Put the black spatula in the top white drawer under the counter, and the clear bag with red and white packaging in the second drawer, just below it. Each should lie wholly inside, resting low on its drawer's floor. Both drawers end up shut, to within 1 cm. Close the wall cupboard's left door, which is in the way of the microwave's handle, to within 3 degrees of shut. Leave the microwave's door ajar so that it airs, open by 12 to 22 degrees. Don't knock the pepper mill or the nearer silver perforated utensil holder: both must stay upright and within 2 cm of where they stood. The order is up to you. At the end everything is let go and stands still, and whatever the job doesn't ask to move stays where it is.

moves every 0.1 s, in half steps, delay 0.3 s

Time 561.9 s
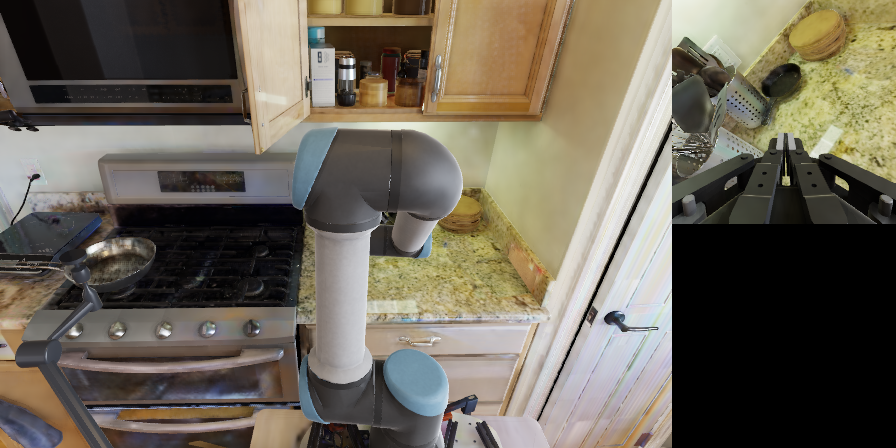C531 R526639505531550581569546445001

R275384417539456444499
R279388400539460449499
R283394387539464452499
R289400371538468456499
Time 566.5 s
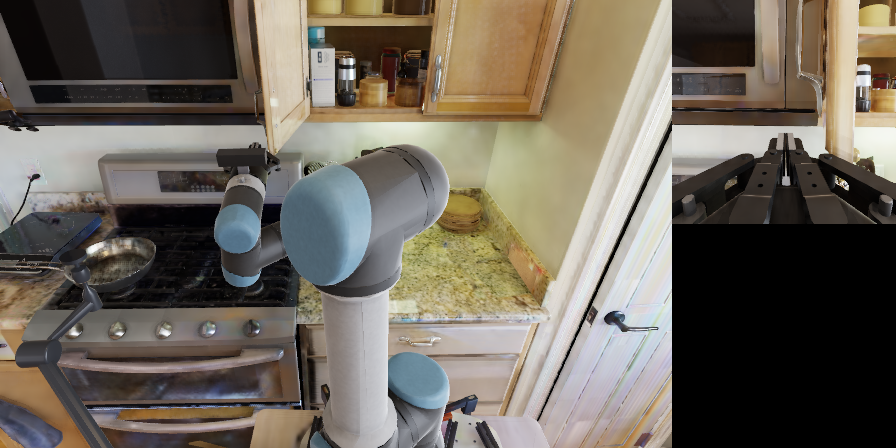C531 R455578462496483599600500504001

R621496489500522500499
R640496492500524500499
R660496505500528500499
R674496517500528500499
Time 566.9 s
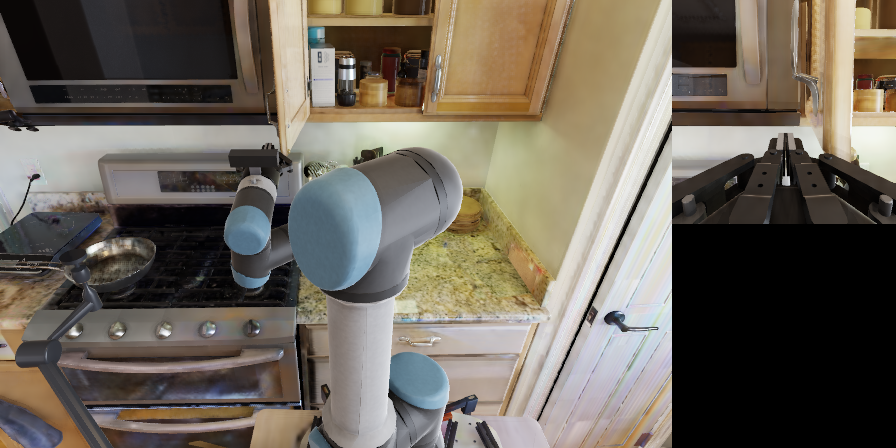C531 R465578461502483599600500498001

R681496533500528500499
R683496549502528501499
R679498563502528501499
R675498573502528501499
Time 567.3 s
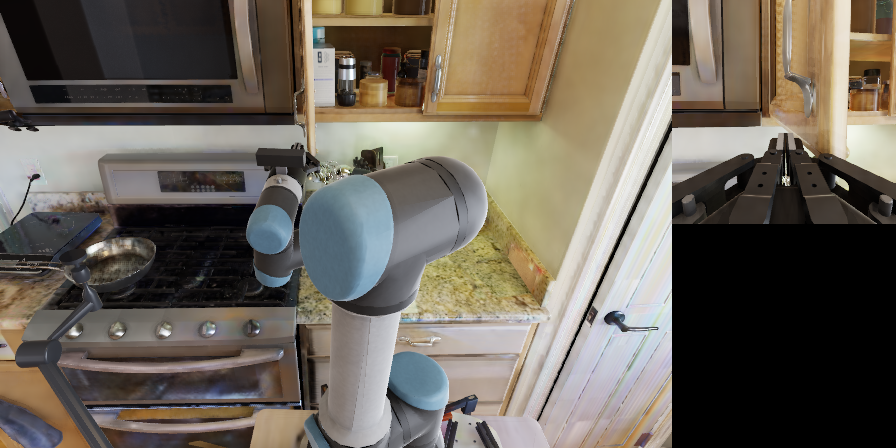C531 R484577462513483598599500487001

R669498587500518500499
R662498597500510500499
R652496609500500500499
R644498618500494500499
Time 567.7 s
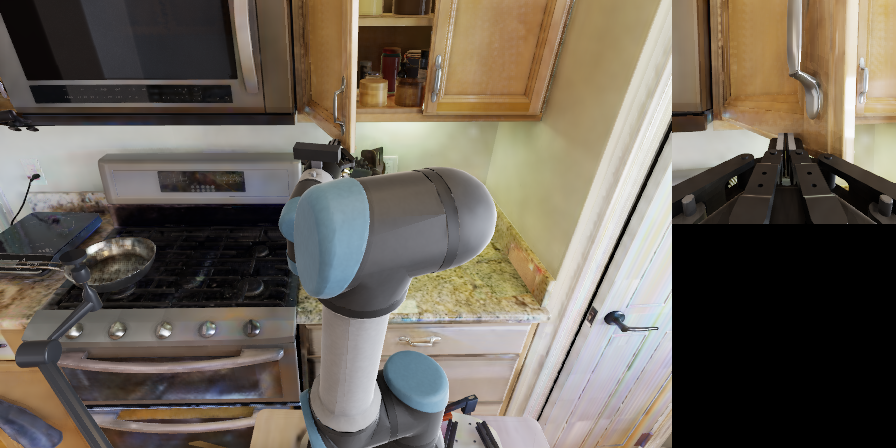C531 R505577471524483596597500475001

R630498627500492500499
R620496637500490500499
R606496646501490498499
R595496652501490498499
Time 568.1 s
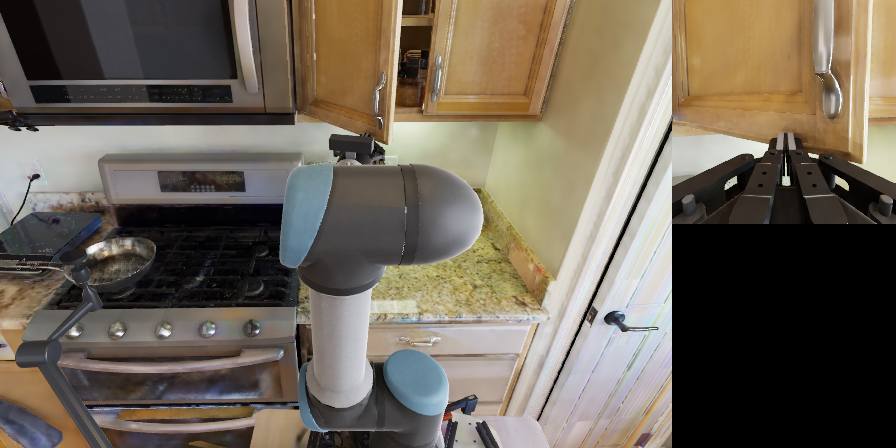C531 R523578484524483596597500475001

R581496659501490498499
R570496663503488500499
R553496655502490501499
R541494645502490501499
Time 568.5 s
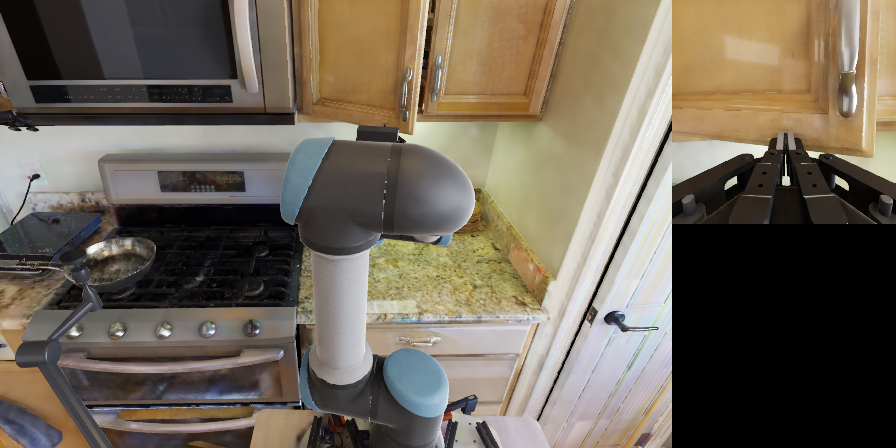C531 R535578502520484597598500479001

R527496624500492500499
R518496606500492500499
R510496586
R506496569
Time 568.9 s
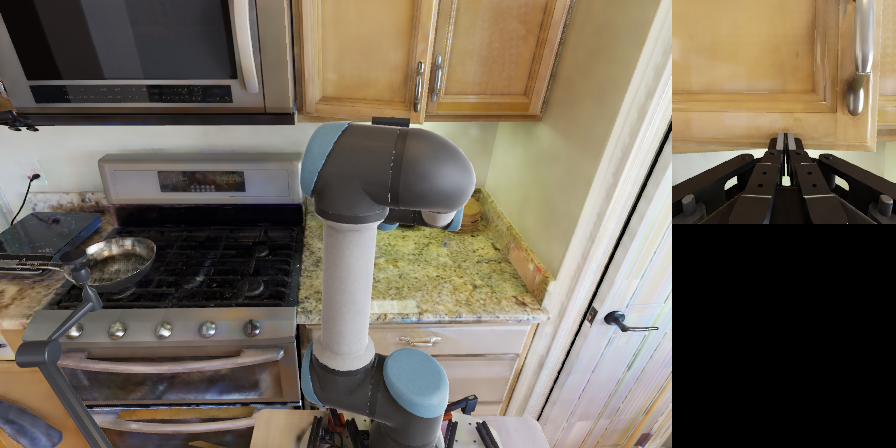C531 R541578520516483597599501484001

R504496554
R501494541
R499494528
R498494517
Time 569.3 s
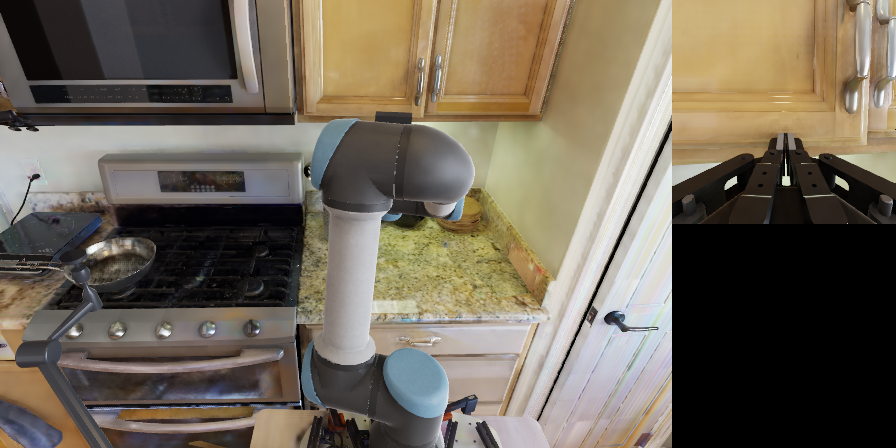C531 R543578530514484598599500486001

R496494510
R498496506
R497496503
R497496503
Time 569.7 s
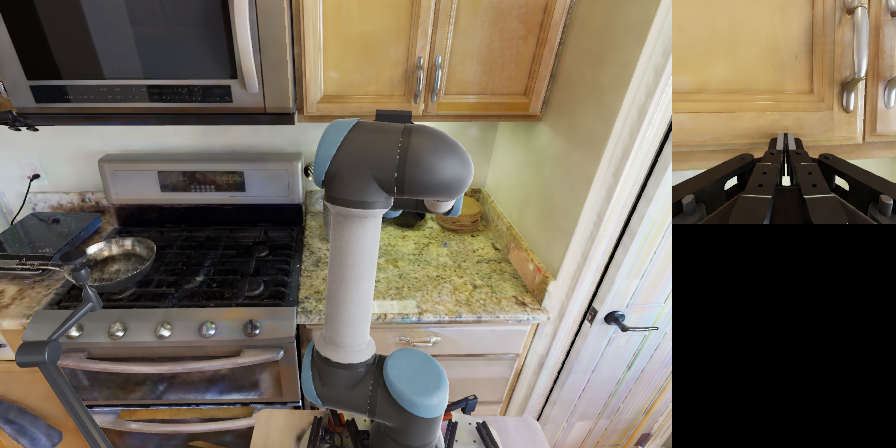C531 R543578533514484598599500486001

R499496502
R499496502
hold
hold
hold
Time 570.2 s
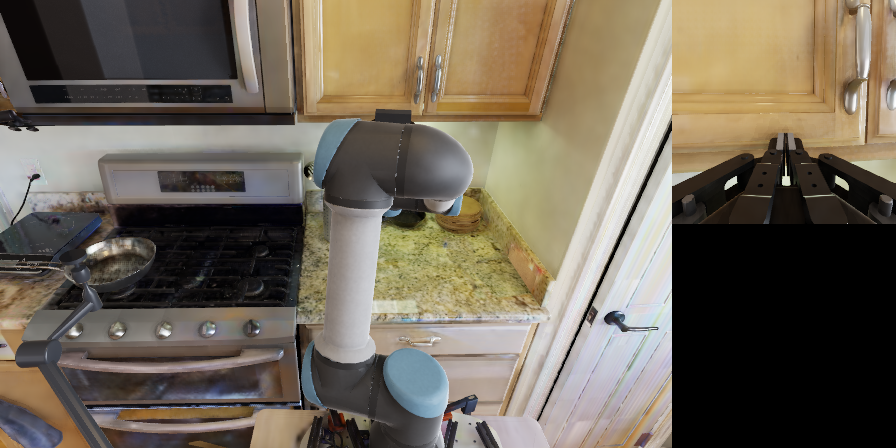C531 R543577533514483598599500486001

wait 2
R489496482
R481492464
R457484428
R436474396
R404456373498496499514
R376442357497494500500
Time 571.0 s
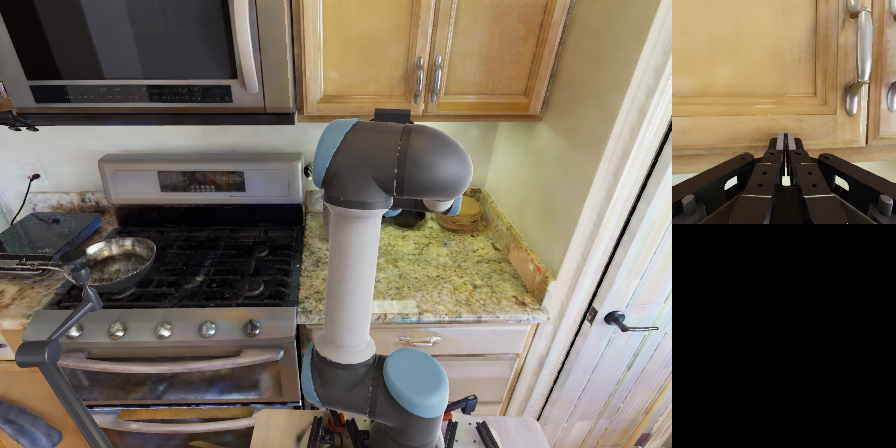C531 R541577531514483598599500486001

R349426363494492500515
R328414371493490499515
R317404385492488501517
R309398394490486499512
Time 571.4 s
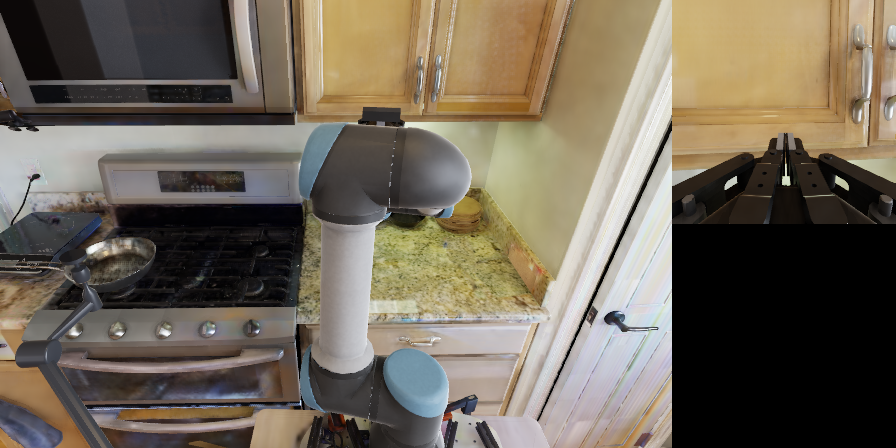C531 R529571517512484598599500488010

R303394400489484501522
R302390404489484501521
R301386405489484501525
R300384407489484501522
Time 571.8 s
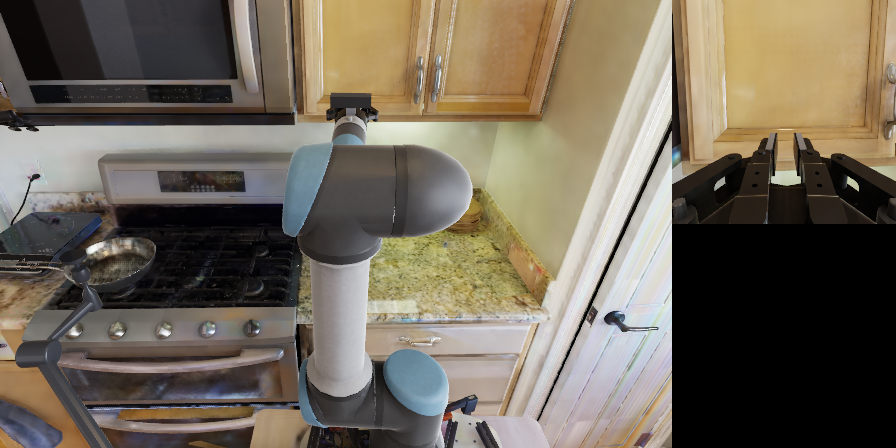C531 R507560504507488599600500493024

R299382414487484499525
R298380421484484500523
R304380451480482498516
R311382478474482499513
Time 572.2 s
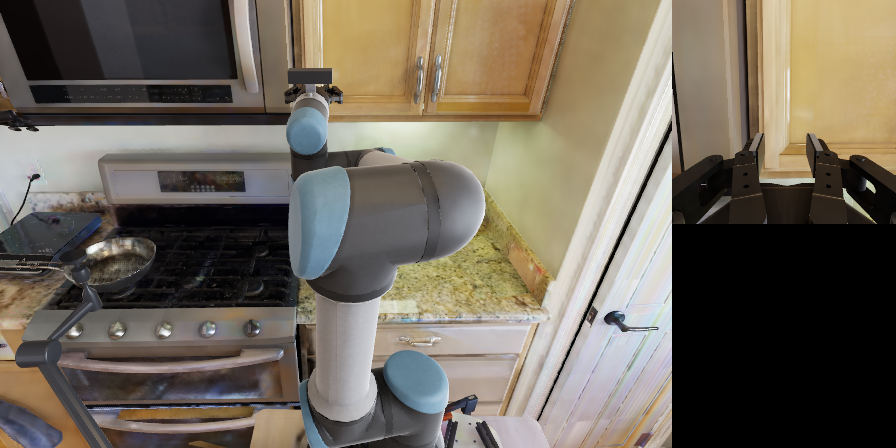C531 R482547493500493600600500500045

R338400521474482499500
R362416555474484499500
R398446586480488498500
R429470608487492499500
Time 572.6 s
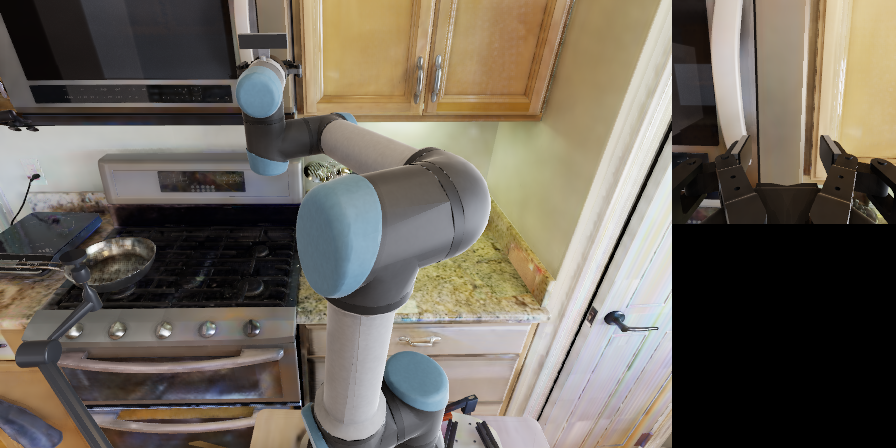C531 R459533489493502600600500507061

R455488606493496499495
R471498600497498500495
R485502572497500500495
R493502547
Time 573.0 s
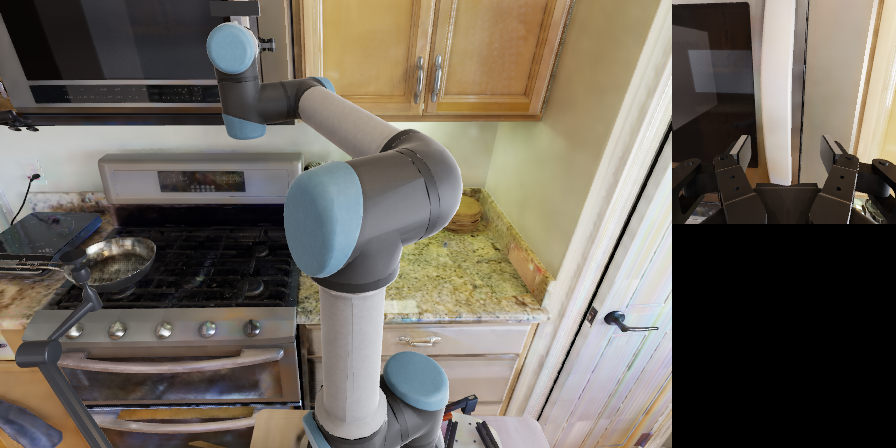C531 R447526499488510599599500512061

R499502528
R501502514
R503502508
R503500505
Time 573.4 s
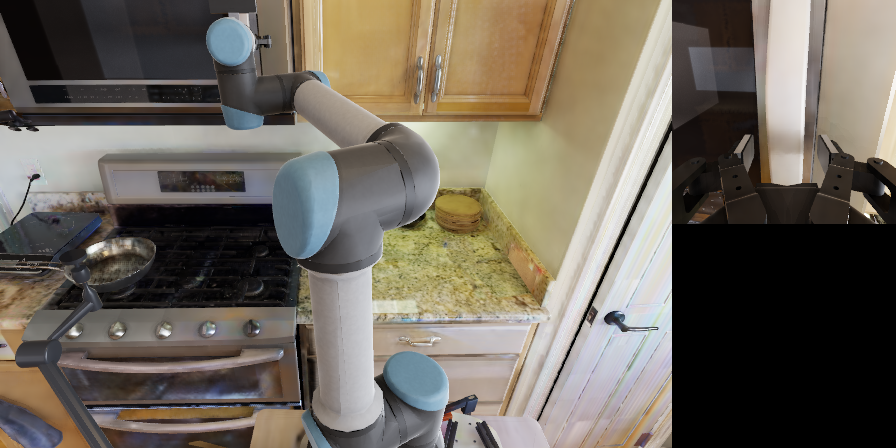C531 R445527507488511599599500512056

hold
hold
hold
hold
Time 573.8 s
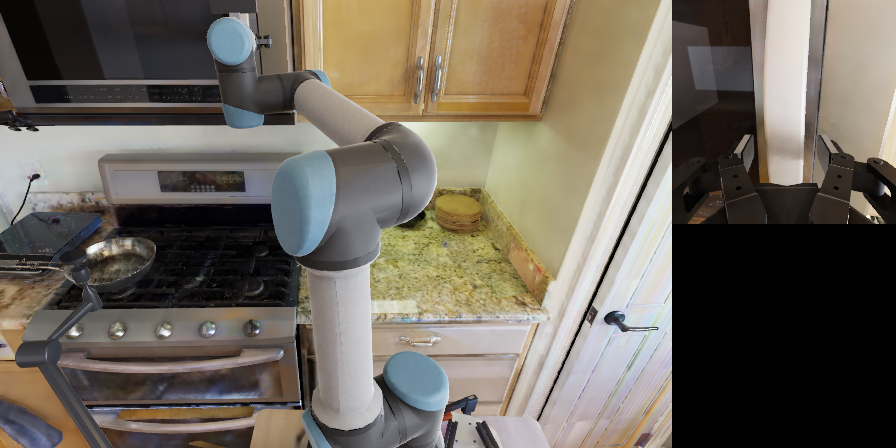C531 R445527508488511599599500512056

hold
R498500499500500500488
R496500502500500500488
R496500499500500500483
R496500499500500500483
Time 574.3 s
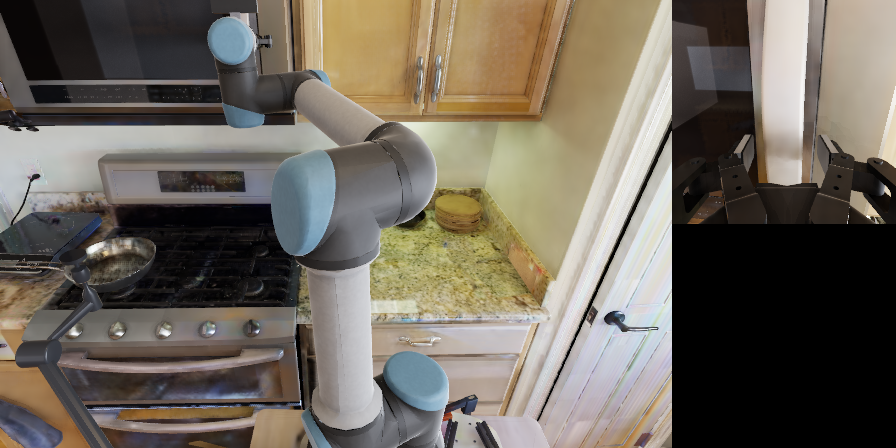C531 R445527508488511599599500512056

R495502496500500500487
R495502496500500500490
R495502496500500500489
R497502495500500500490
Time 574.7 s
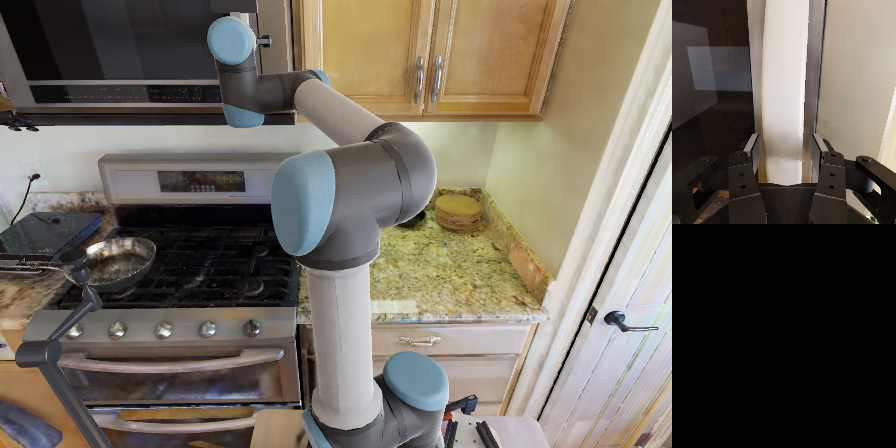C531 R445527508488511599599500512041

R497502495500500500464
R497502495500500500466
R496502483500500500468
R495502472500502500469
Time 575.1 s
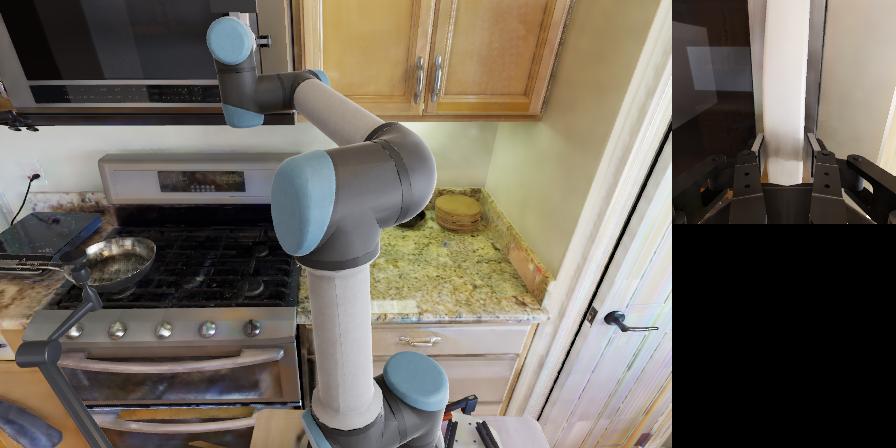C531 R445527508488511599599500512032

R493502454500504500469
R492502437500506500490
R487502417500508500490
R485502402500510500490
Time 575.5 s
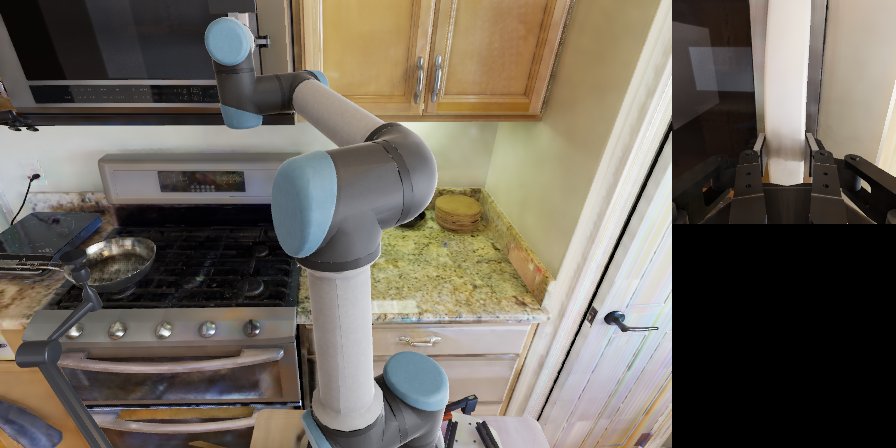C531 R445527506489511599599500511032

R480502389500510500490
R477502381500512500490
R472502374500512500490
R468502373500512500490
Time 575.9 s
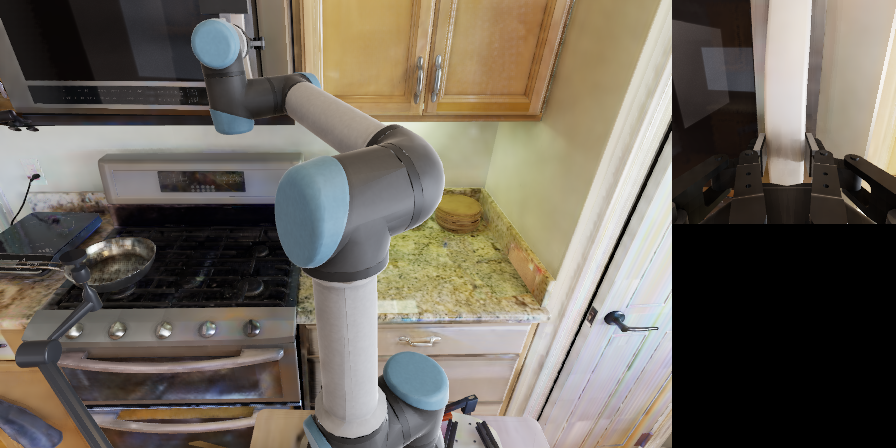C531 R443527496493510599600500507032

R466502375500512500490
R464502378500512500490
R466502387500510500490
R465502397500510500490
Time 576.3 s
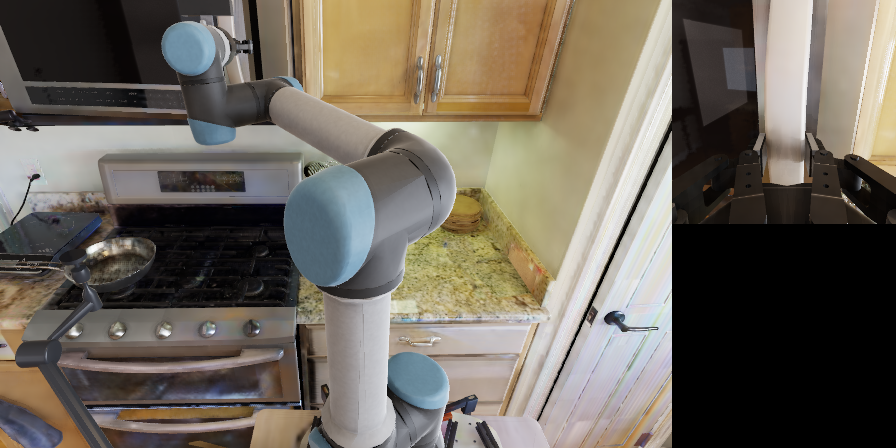C531 R440527481499510599600500501032

R467502410500508500490
R471502421500508500490
R479500445
R486500464
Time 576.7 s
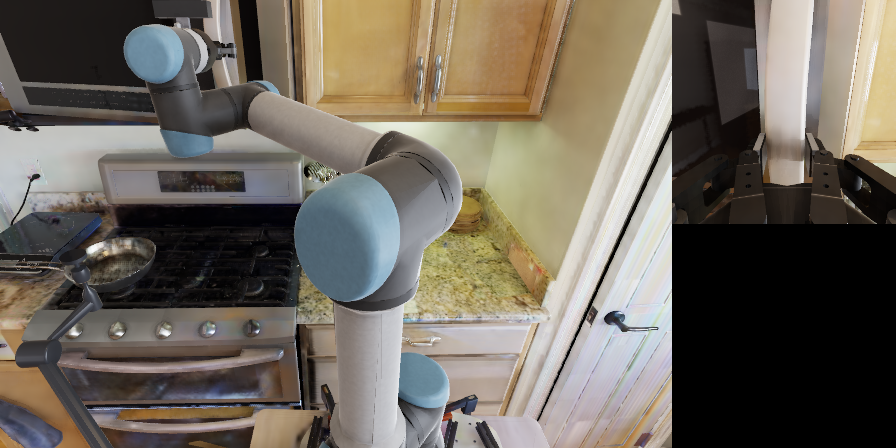C531 R436527468503510599600500497032

R492500482
R497500492
hold
hold
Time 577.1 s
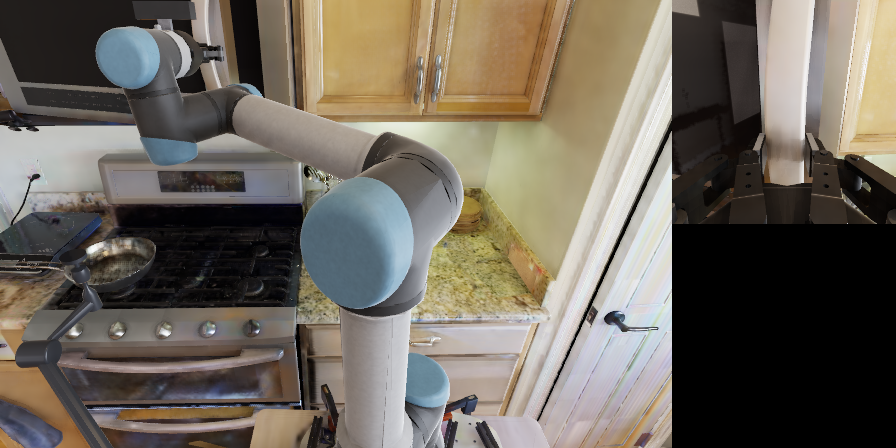C531 R433527461505510599600500495032

hold
hold
R500500500500500500528
R500500500500500500528
R500498484500500500528
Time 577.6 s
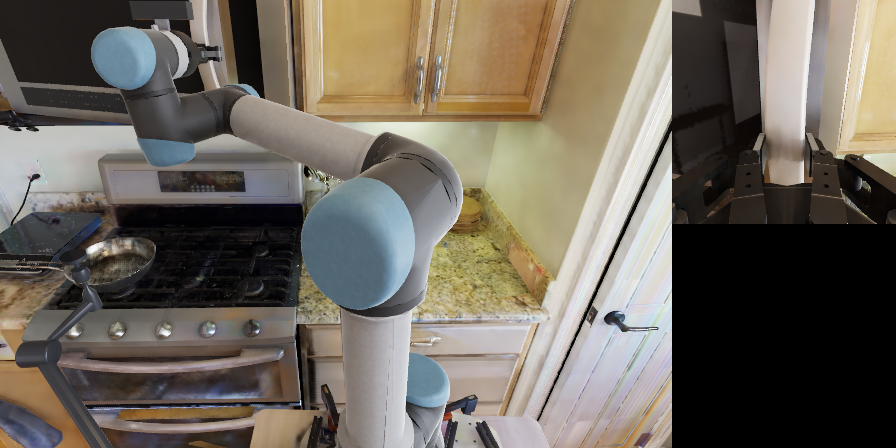C531 R433527461506510599600500494032

R499498470500500500528
R498494445500500500526
R496492425500500500511
R496492422
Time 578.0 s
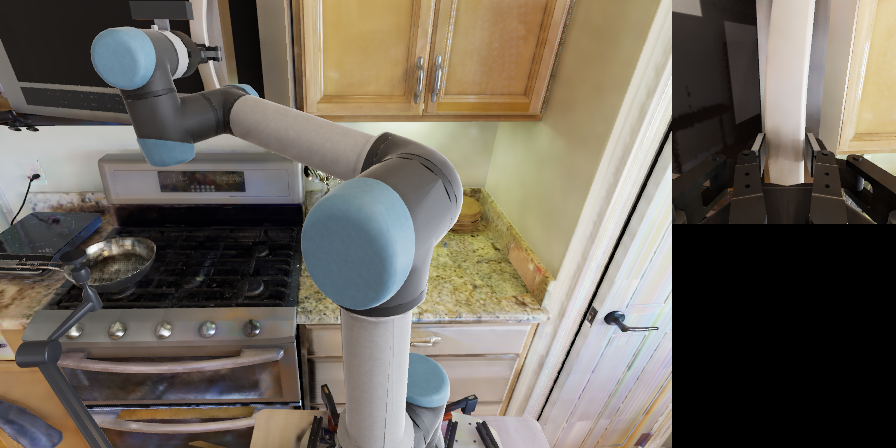C531 R433527460506510599600500494049

R498492426
R499494446
R501496466
R502496480
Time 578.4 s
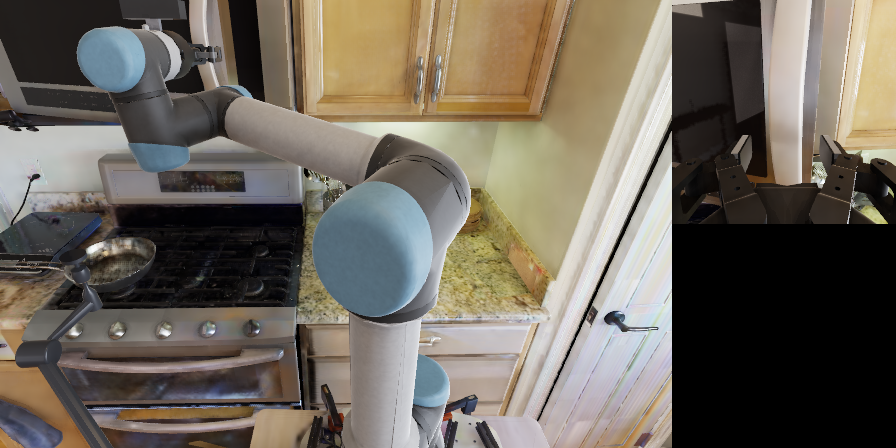C531 R432526452506510599600500494060

R501498490
R501498496
hold
hold
